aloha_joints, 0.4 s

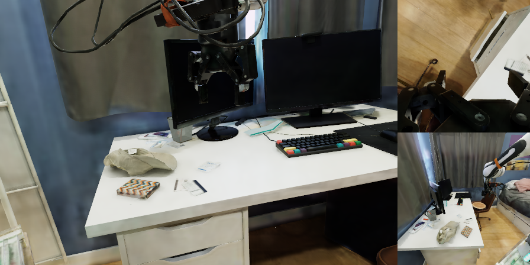R joints 1 -13 -3 -137 -4 122 -6, 448 -26 276, -6 -4 -100, -13 99 -3, 87. Camera 122 -396 371, 56 78 -29, 79 -60 -8
[0.012, -0.223, -0.050, -2.397, -0.069, 2.134, -0.107, 0.99]

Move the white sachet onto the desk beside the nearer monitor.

[0.114, 0.049, 0.061, -2.274, -0.032, 2.312, 0.043, 0.99]
